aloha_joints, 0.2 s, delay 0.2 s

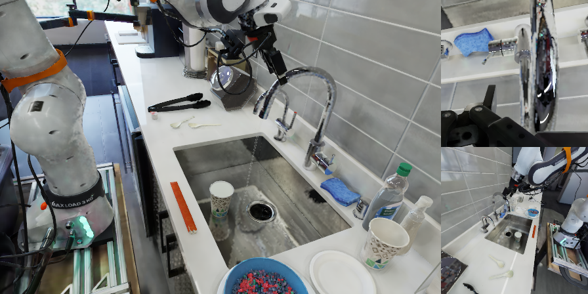R joints -5 -15 13 -136 -13 150 28, 573 63 348, 48 -9 -87, 19 98 1, 88. Camera 116 -605 631, 33 76 -56, 93 -36 6
[-0.090, -0.258, 0.228, -2.377, -0.219, 2.622, 0.491, 1.00]

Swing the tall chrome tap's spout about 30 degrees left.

[-0.117, -0.198, 0.248, -2.354, -0.277, 2.665, 0.547, 1.00]
